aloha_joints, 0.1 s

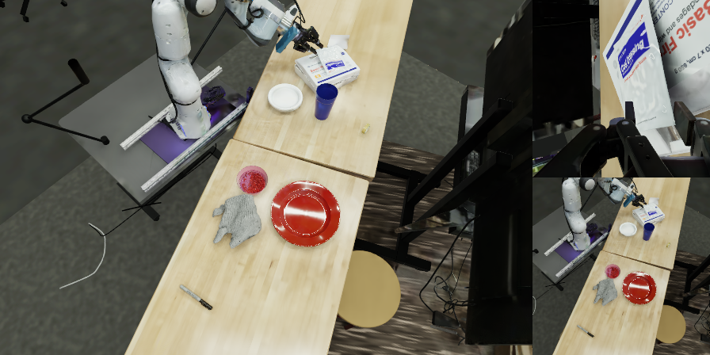R joints 69 6 8 -133 -98 138 40, 240 570 118, 76 40 -51, -45 -23 -86, 40. Camera 869 -465 1190, -30 34 -89, 74 67 0
[1.211, 0.097, 0.141, -2.324, -1.709, 2.410, 0.706, 0.46]

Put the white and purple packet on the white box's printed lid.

[1.253, -0.014, 0.180, -2.436, -1.632, 2.350, 0.708, 0.45]
